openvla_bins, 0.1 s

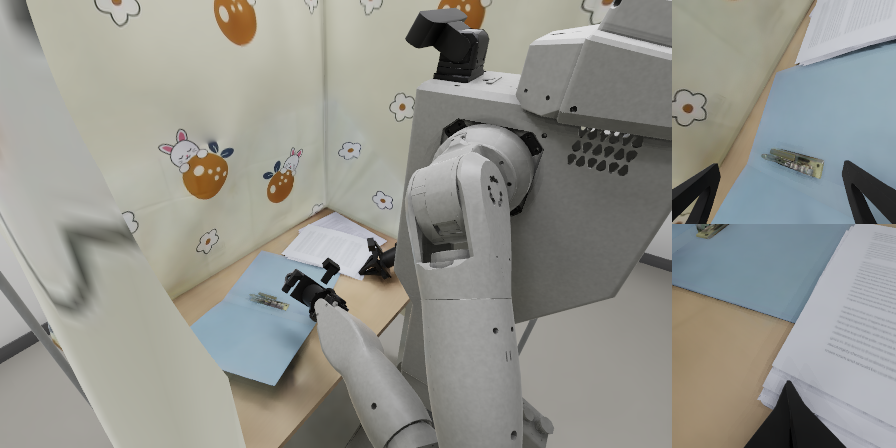R 91 168 1191, -84 47 28, -4 -56 82, 0. L -101 172 980, -43 -15 89, 70 56 44, 89. Camera 830, 0 -83 -56

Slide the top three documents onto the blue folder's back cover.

128 128 128 128 128 128 0 128 128 128 128 128 128 253
